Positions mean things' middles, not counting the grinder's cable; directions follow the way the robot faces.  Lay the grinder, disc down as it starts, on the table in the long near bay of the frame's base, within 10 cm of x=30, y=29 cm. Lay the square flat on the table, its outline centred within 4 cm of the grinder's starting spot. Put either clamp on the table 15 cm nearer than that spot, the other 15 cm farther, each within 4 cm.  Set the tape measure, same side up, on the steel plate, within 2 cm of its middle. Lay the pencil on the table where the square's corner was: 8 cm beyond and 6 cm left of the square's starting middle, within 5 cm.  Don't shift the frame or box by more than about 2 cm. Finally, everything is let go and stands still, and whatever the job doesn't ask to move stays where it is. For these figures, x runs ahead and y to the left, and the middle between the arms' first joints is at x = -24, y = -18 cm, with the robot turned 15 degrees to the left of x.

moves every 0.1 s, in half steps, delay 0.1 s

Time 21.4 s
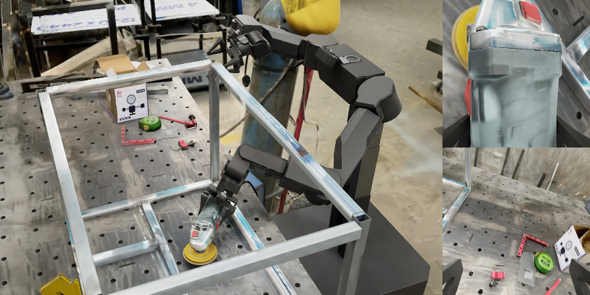C535 R496707683411533468458471586099e527700768 L494778547453579461412463530067e583745553

L481476484498494504490
L486474488497498505490
L488474492495498504490
L489474495
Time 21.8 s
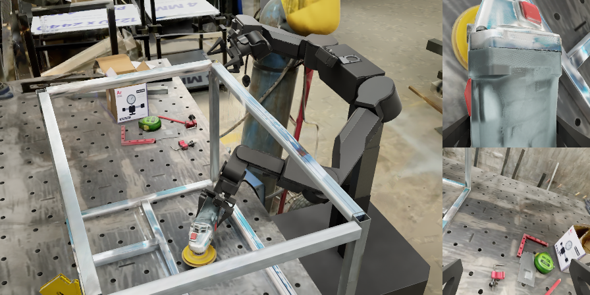C535 R496707683411533468458471586099e527700768 L493778545454579460411463528067e582744554

L489476495
L488476496
L490478497
L494488499
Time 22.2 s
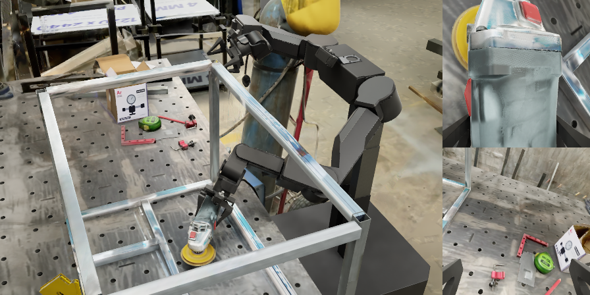C535 R496707683411533468458471586099e527700768 L492775545454578459412462528067e582743554

hold
hold
hold
hold
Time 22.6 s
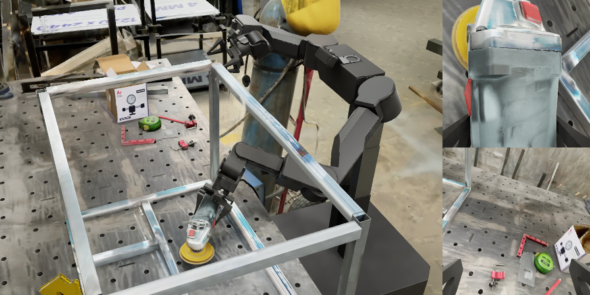C535 R496707683411533468458471586099e527700768 L491775545453578458412462528067e581743554

L500512500
L500524500502500501490
L504536502
L510546503505500496490
L513550502505500494490
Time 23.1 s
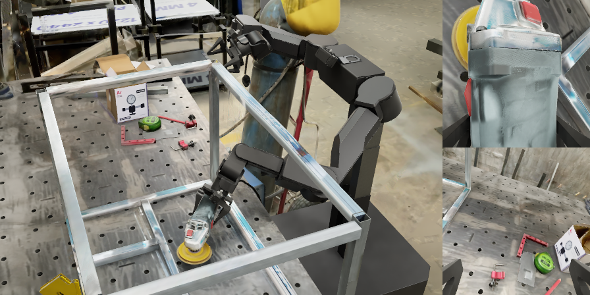C535 R496707683411533468458471586099e527700768 L490776544451577458413460528067e581744555

L510542503505500496490
L509536505
L508536506
L507538508
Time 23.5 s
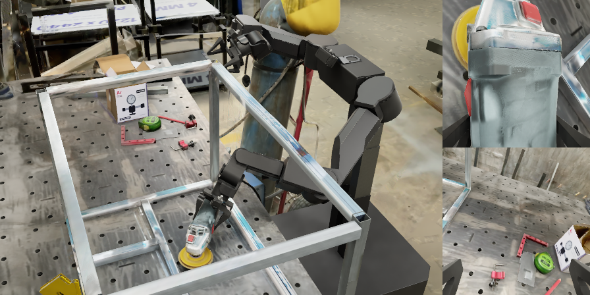C535 R496707683411533468458471586099e527700768 L490779544452577459413460528067e582746555

L508538506505500496490
L509532505505500496490
L509526505
L508522506
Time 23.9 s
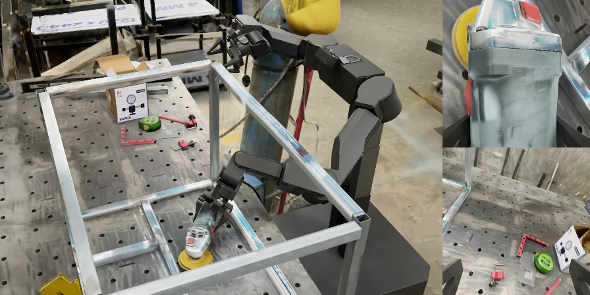C535 R496707683411533468458471586099e527700768 L490781544452578459412461527067e582747556

L508522506
L508522506
L508522506
L508520506
L506516505
L506514505
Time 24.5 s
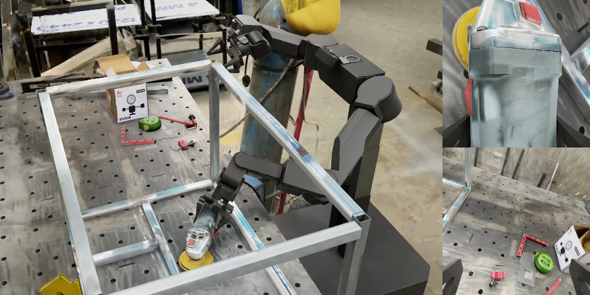C535 R496707683411533468458471586099e527700768 L491783544453578460412461527067e582748556

L504510505
L504510505
L503506504
L503504504
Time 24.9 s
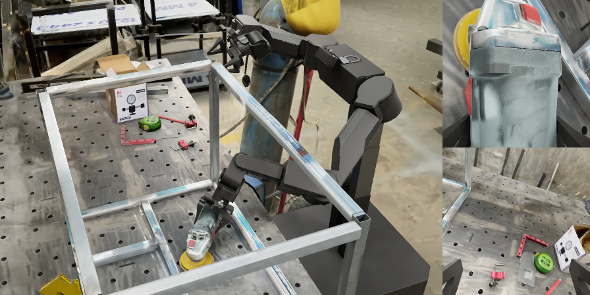C535 R496707683411533468458471586099e527700768 L491784544453579460412461527067e583748556

L501504503
L501502503
L501502503
L501502503500500500524
L501502503500500500524
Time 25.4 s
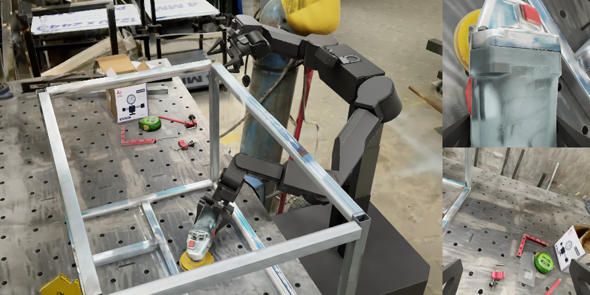C535 R496707683411533468458471586099e527700768 L491783544453578459412461527068e583748556

L501504503501500498521
L509518496503498495500
L508518493501498494500
L507514495
